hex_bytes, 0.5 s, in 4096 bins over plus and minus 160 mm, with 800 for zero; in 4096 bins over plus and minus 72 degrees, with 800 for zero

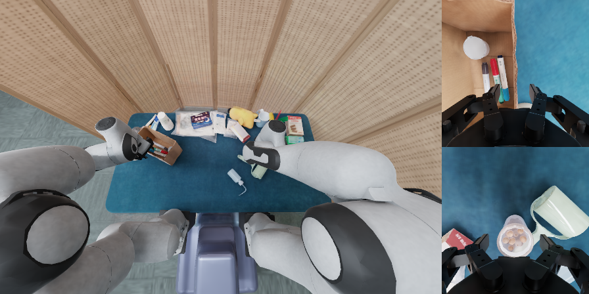R 231 779 262, 0 100 -1, 1 -1 -100, 85. L -422 746 247, -2 100 -1, -46 -2 -89, 50. Camera 874, 1 93 36, 100 -1 0

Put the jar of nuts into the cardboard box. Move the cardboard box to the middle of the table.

7F37ED8047F87FA804A198038037FA801805806FEA
